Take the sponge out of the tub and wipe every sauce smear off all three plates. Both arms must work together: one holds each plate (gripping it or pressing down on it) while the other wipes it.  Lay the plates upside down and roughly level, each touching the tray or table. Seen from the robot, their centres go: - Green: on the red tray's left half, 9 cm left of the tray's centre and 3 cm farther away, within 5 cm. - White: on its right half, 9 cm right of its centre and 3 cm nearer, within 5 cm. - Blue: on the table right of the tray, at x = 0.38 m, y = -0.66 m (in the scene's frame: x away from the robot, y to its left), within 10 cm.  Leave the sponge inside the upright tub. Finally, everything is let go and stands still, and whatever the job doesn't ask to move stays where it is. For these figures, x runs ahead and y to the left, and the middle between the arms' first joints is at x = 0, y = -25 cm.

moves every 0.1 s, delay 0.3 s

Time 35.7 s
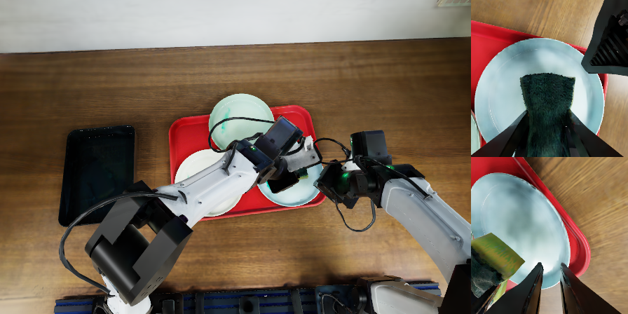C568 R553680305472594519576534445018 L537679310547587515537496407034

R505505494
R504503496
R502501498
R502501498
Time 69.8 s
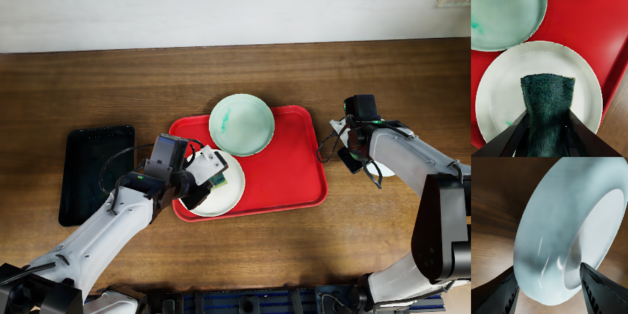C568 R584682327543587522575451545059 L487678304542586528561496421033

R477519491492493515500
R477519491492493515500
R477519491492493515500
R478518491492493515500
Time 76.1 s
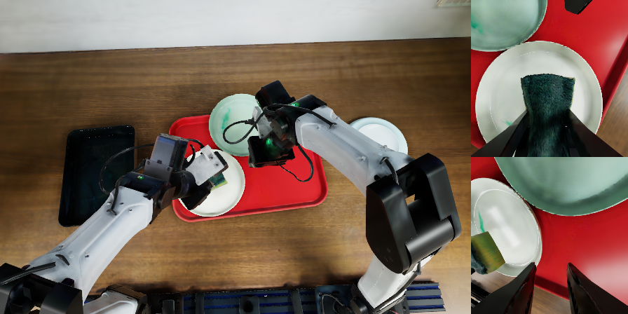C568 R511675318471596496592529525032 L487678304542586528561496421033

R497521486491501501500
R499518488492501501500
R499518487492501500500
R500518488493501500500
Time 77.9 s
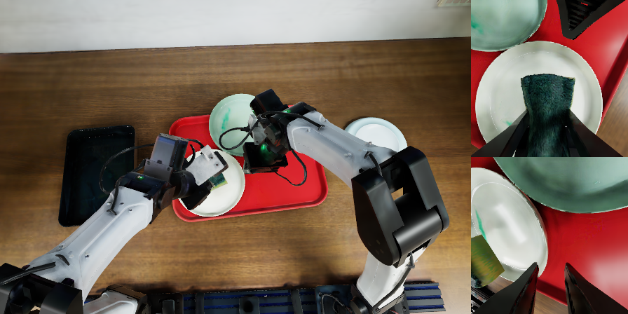C568 R507681315468594491592533522026 L487678304542586528561496421033

R497511499
R497510499
R498510498499500499494
R498510499500500499494
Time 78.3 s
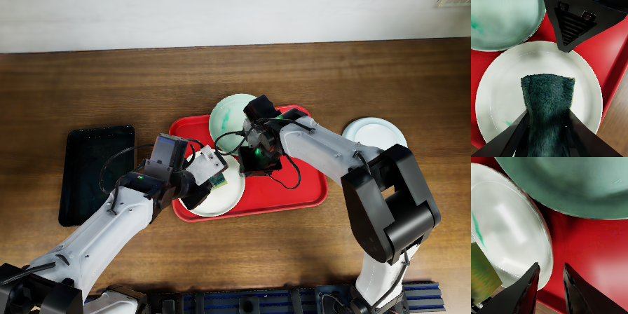C568 R504685314468594491592533522025 L487678304542586528561496421033

R498510499
R499509498
R500508498
R500507500
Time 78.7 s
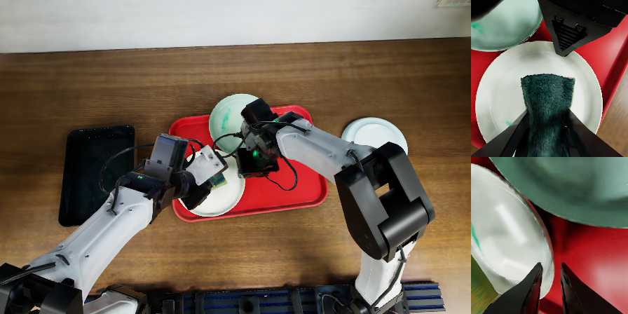C568 R503688314468594491591534522019 L487678304542586528561496421033

R500505500500501498495
R500504500500500498495
R501502500
R502502501
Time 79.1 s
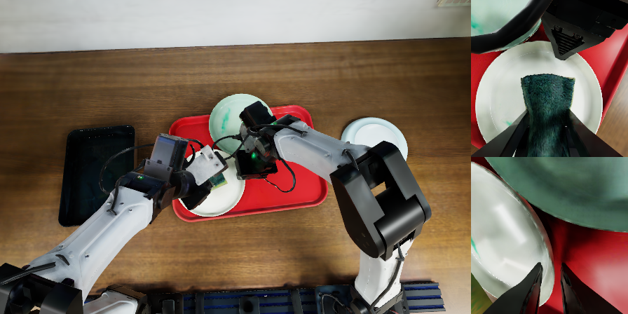C568 R502690313468594491592534522017 L487678304542586528561496421033

R502502502
R502502502
R502502502
R501501502
R501499502
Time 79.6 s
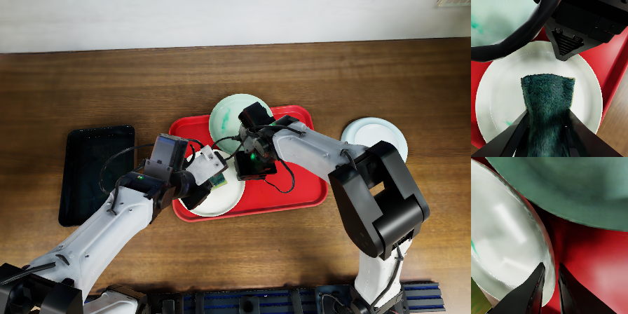C568 R502690313468594490592533522015 L487678304542586528561496421033

hold
hold
R499499501500500500493
R499499501500500501493
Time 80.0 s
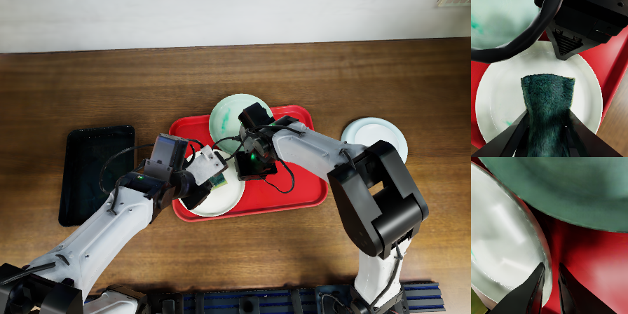C568 R503691313469595491592532522015 L487678304542586528561496421033

R499498501500500501491
R500499501500501500493
R500500501500501500495
R502501501501501499495
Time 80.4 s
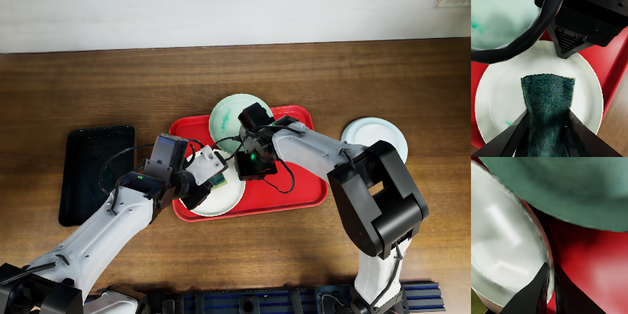C568 R502690313468594490592533522006 L487678304542586528561496421033

R502501501501500499495
R502501501
R502500501
R502501501
R502501501
R502501501
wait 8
L500505500
L500509500
L500524500
L498538497
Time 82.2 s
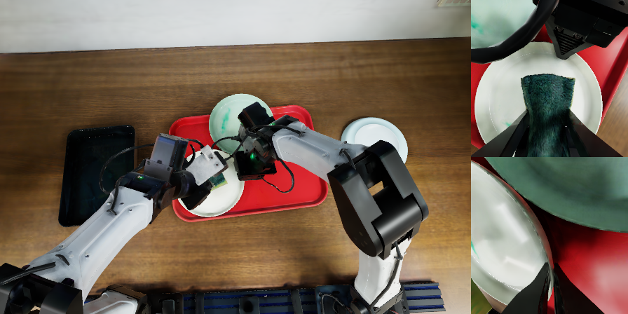C568 R502690313468594490592534522005 L487678304542586529561497421033

L497543492496500501490
L496538489496500501490
L493527491497503501490
L489519492497505501490
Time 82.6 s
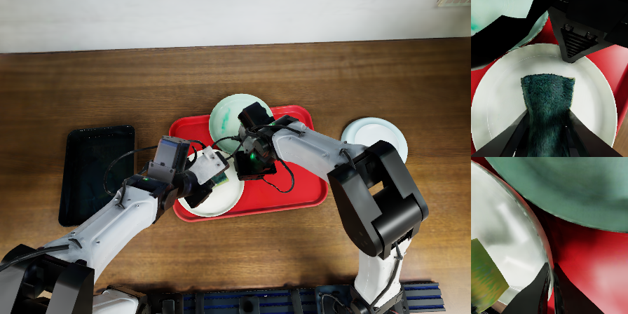C568 R502690313468594490592534522005 L487686306543585530561498421033

L485514497498509501490
L482514503498512503490
L484513510498513504490
L486513517500513506490
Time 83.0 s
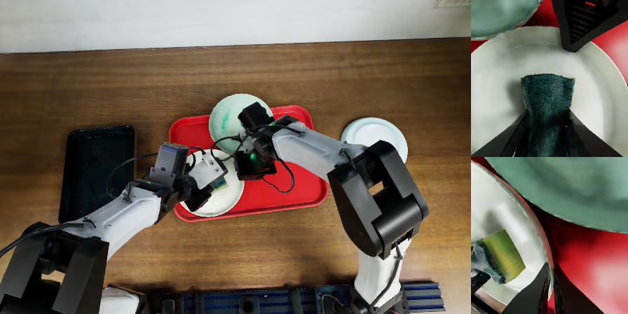C568 R502690313468594490592534522005 L487690305547584528558495419033

L489513520502513508490
L492513523503513508490
R501501498 L493513521504511508490
R500501497 L494513518505509508490
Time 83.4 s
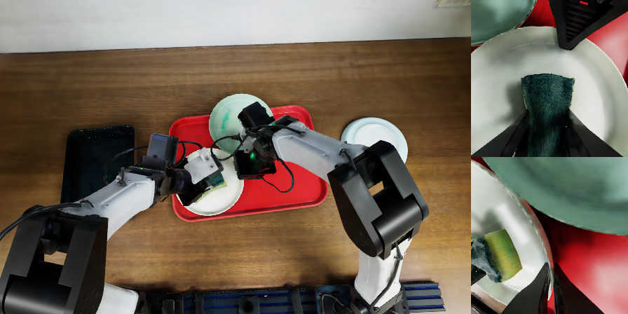C568 R502690314468594491592533521005 L486689307553583518547489413033

R499500497 L490514504503503508490
R499500497 L486512496501497507490
R499500498 L484513488500492507490
R499500498 L483513479499488507490
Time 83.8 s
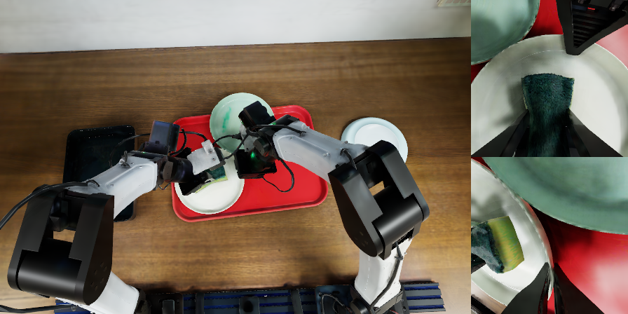C568 R502690314468594492592533521005 L487690312554583516539492408033

R499500498 L486513473496485507490
L489514469494483507490
L496515472493483506490
L502516473492485505490
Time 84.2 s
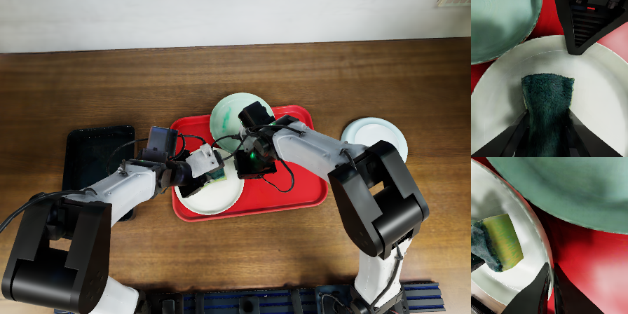C568 R502690314468594491591533523005 L485689311553581525545499411033

L503502477491488504490
L504489480491491503490
L502472488494494502490
L501458501499496501490
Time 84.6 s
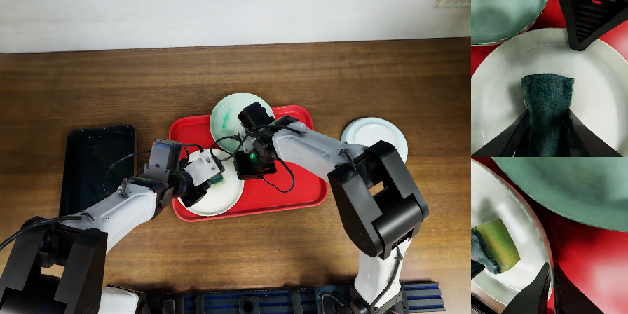C568 R502690313468594491591533523005 L486689307545584531557500418033

L491455520504495500490
L481460528506494499490
L476471528505494499490
L472478526504495499490
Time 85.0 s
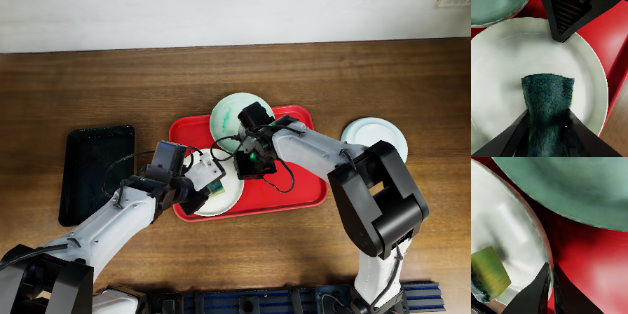C568 R502690313468594491591533523005 L485681302542588524560493421033

L471482527504497499490
L468485528503497499490
L480491519
L481492519502500500490
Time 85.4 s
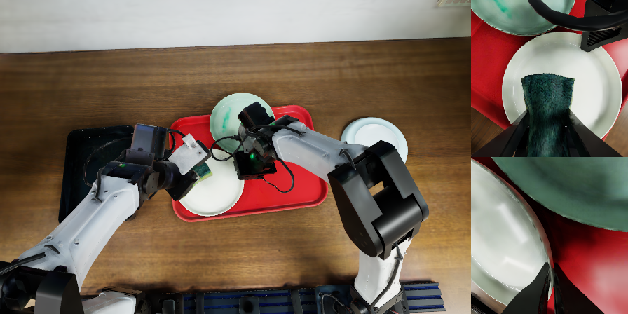C568 R502690313468594491591533523005 L474675311539587531569495428033

L477491521502499499490
L468490527502496499490
L478491520503498499490
L480491520503499500490
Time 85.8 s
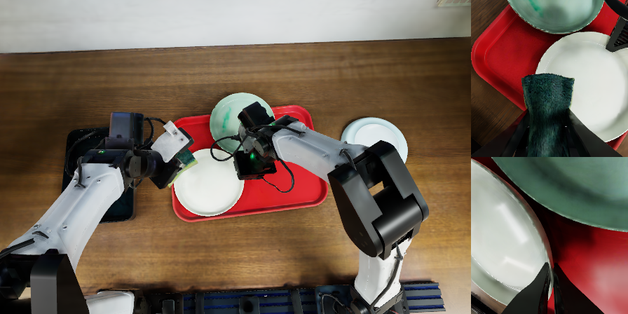C568 R502690313468594491591533523005 L465674317537587532573495431033

L477491521502499499490
L469490526502497499490
L477492520
L482492517502499500490
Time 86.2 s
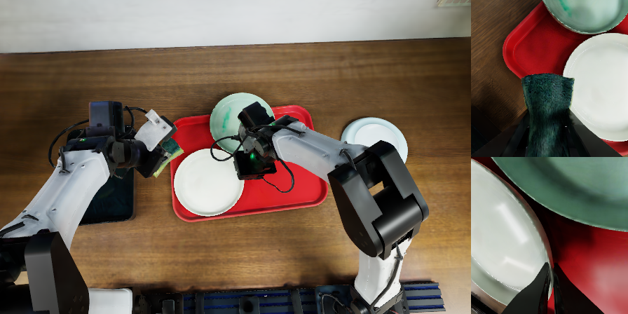C568 R502690313468594491591533523005 L456672323535587535577495436033

L485493516501500499490
L483493517501499499490
L485493515502499499490
L489494512
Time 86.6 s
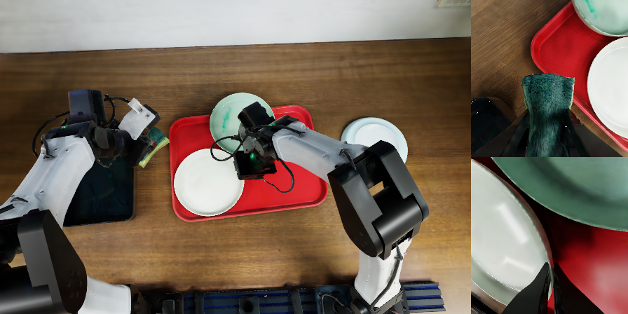C568 R502690313468594491591533523005 L448671329533587537580495440033

L491494510501500499490
L495495508
L495495508
L495495508502501500490
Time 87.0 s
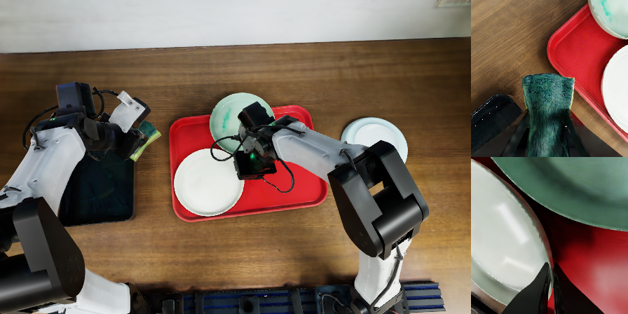C568 R502690313468594491592533523005 L443671332532587538581495442033

L493495509
L493495509501500500490
L494496509
L497496507
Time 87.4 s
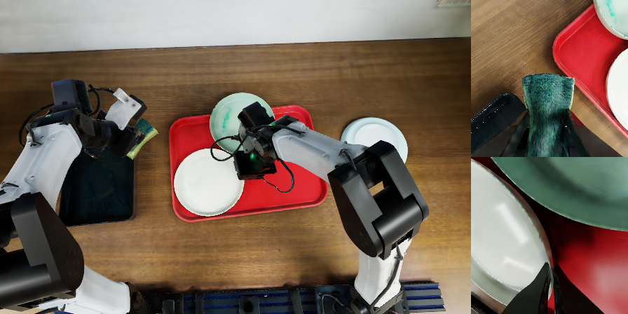C568 R502690313468594491592533523005 L441670333532587538582495443033

L498497505
L499497504
L499497504
L499497504
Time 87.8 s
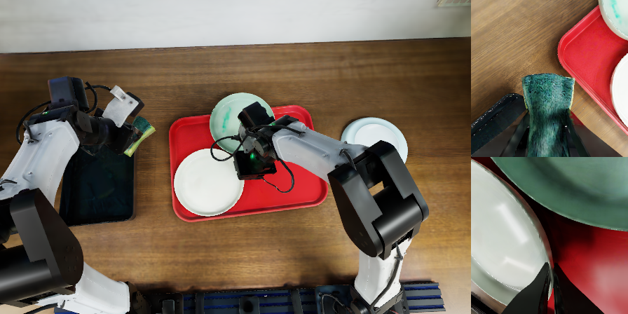C568 R502690313468594491592533523005 L440670334531587538582495443033

L499497504
L499497503
L500498502
hold
hold
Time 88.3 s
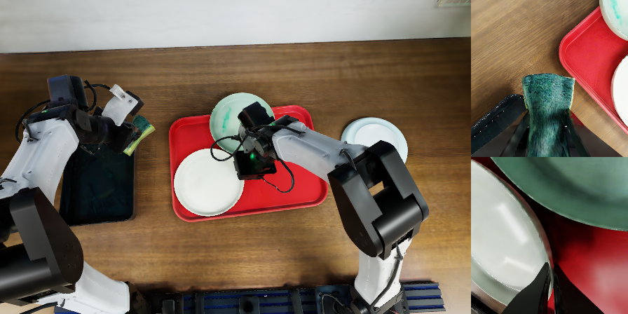C568 R502690313468594491592533523005 L439669335531587539582496443033

hold
hold
R500498501
R499495501
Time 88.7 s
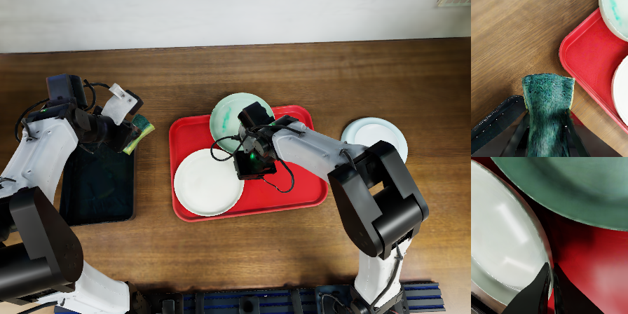C568 R502690314468594491592533523005 L439669335532586539582496442033

R498490502
R497485502
R495484502
R494484501500500504495
R492486500500500505495
R492487499499500505495
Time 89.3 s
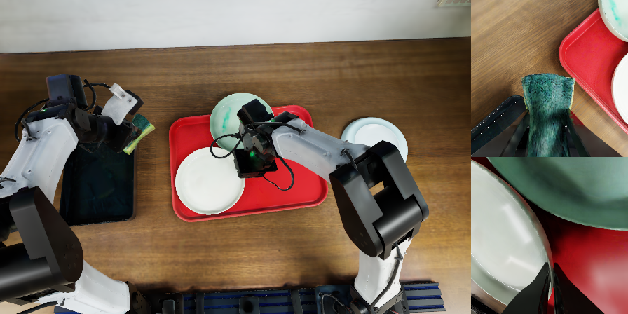C568 R503688314472596491593529522005 L439669335532586539582496442033

R492487499499500506495
R491488499500499506495
R491488499500499506495
R491489498499499506495
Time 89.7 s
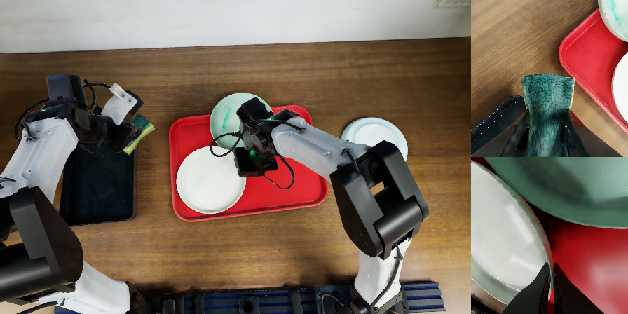C568 R503688315473596491593528522005 L439669335532586539582496442033

R491489499499499506495
R491489499500499506495
R491489499500499506495
R493490498499499505495
R493492498499499505496
R493493499500499505496
R493493500500499504496
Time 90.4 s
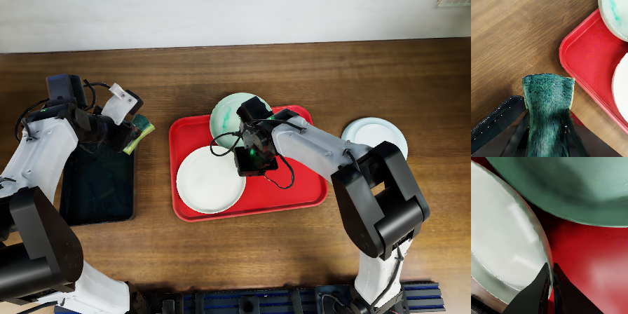C568 R503687315473596491594528521005 L439669335532586539582496442033

R495495500500499503496
R497498501
R498499501
hold
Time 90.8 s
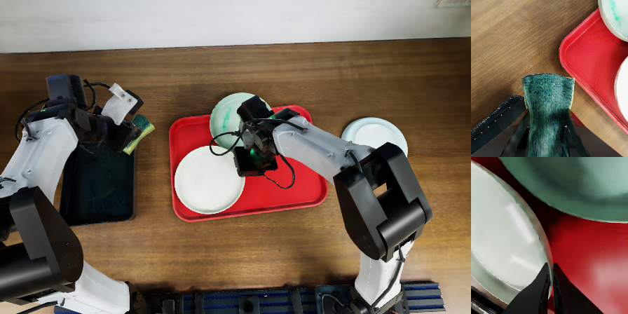C568 R502685314470595490592531522005 L439669335532586539582496442033

hold
hold
hold
hold
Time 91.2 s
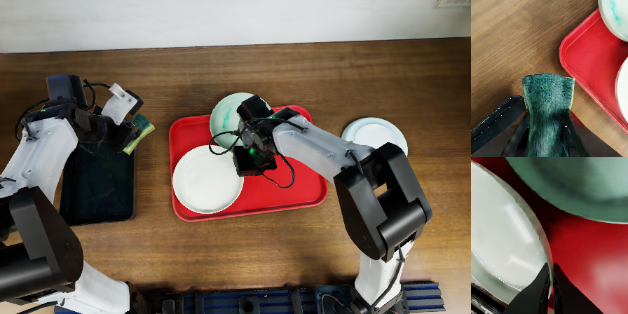C568 R502685314469595490592532522005 L439669335532586539582496442033

R500497500
R500493500
R502481500504497499496
R503470500508495498496
R504465502515491498496
R505466503520487497496
R509474500522485495496
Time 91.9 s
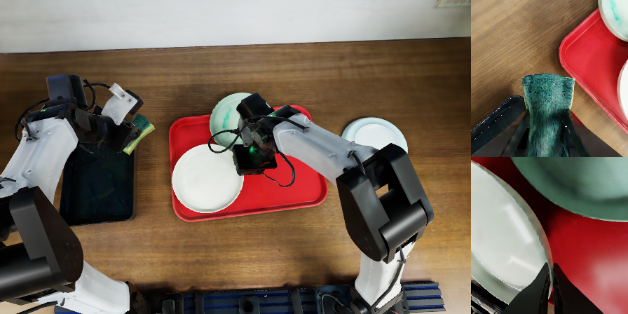C568 R502680314469595491592532523005 L439669335532586539582496442033

R513482498522484492496
R517490495520484490496
R519493495520484489496
R519494496521484489496
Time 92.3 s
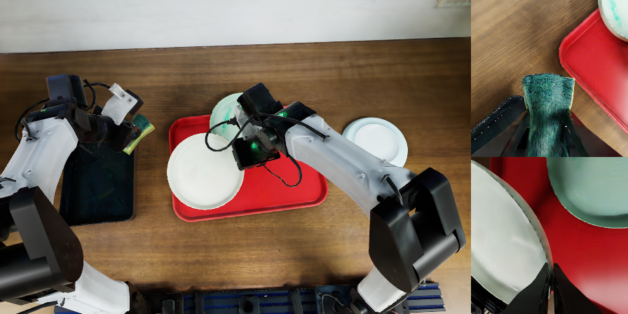C568 R501666316467594510587526542005 L439669335532586539582496442033

R520493496521484490496
R519493497521484490496
R520494497521485489496
R519495498521485489496
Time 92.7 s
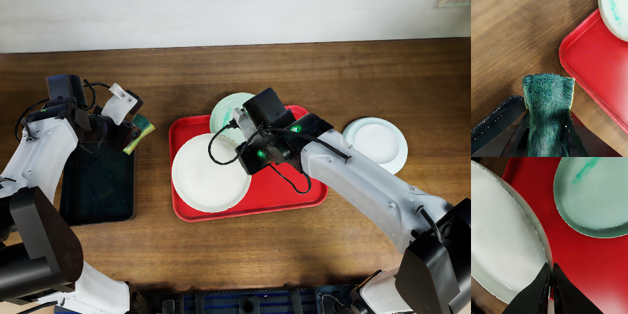C568 R504658316467590527580511559005 L439669335532586539582496442033

R519496497520485488496
R519497498520485488496
R520498498520485489496
R521500499520485489496
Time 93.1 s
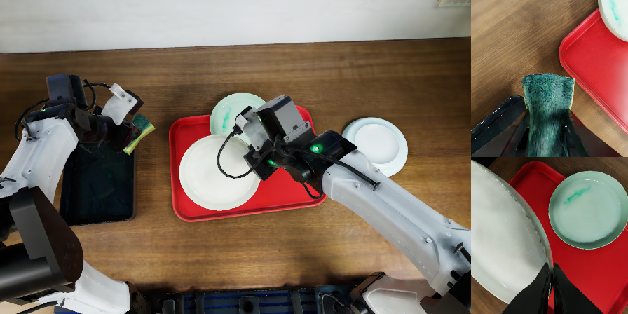C568 R507651316465582544570492571005 L439669335532586539582496442033

R521501499520486489496
R522503500520486488496
R522505500519487488496
R521507500519486489496
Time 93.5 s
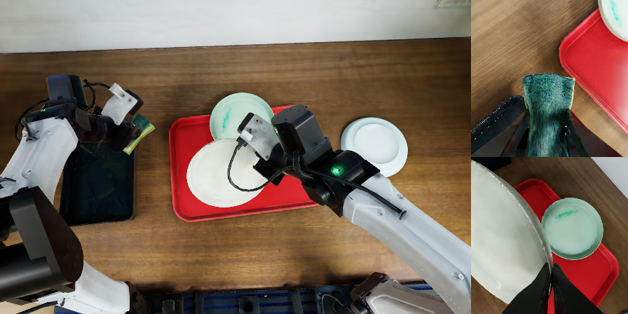C568 R510644315458570557556470577005 L439669335532586539582496442033

R519509500518486489496
R517511498517485490496
R516512497517485490496
R515513496517484490496
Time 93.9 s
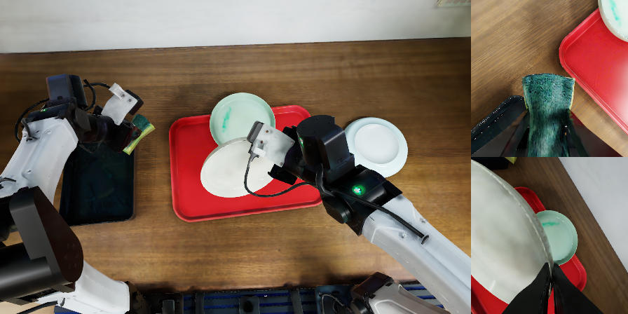C568 R515639316453556568544448573005 L439669335532586539582496442033

R513514496517484490496
R512515496517483491496
R511516495517483491496
R510517494517483491496
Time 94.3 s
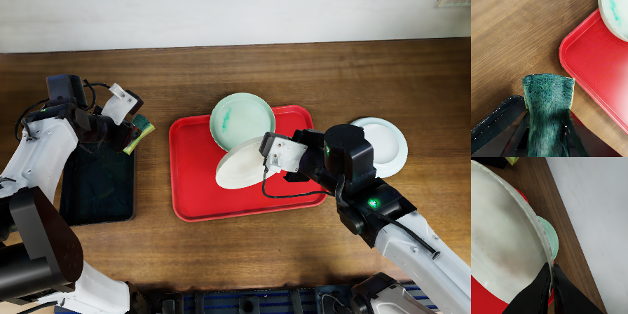C568 R519637317445541573531429563005 L439669335532586539582496442033

R508517493517483492496
R507518492516483492496
R506520492516483492496
R506523493515483492496
